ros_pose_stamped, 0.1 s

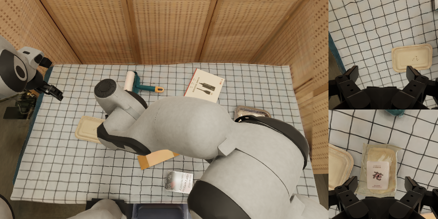R 405 200 75, 0 0 -100, 27 -96 0, 85. L 455 481 224, 0 0 -100, -28 -96 0, 85. Camera 164 18 871, 36 1 -93, 5 -100 1
right_pose: {position: {x: 0.4053, y: 0.2003, z: 0.0749}, orientation: {x: -0.991, y: -0.137, z: 0.001, w: 0.000}}
right_gripper: {position: 0.0850}
left_pose: {position: {x: 0.4546, y: 0.4810, z: 0.2235}, orientation: {x: -0.990, y: 0.142, z: 0.000, w: 0.000}}
left_gripper: {position: 0.0850}

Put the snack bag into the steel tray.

right_pose: {position: {x: 0.4064, y: 0.2005, z: 0.0594}, orientation: {x: -0.991, y: -0.135, z: 0.000, w: -0.001}}
